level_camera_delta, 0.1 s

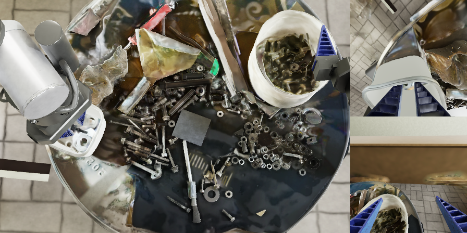R 286 681 327, -6 29 95, 100 0 7, 103. L -185 846 208, 1 100 0, 65 0 76, 23. Camera 879, 0 97 26, 100 0 0

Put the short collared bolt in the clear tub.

L500481500500500500500
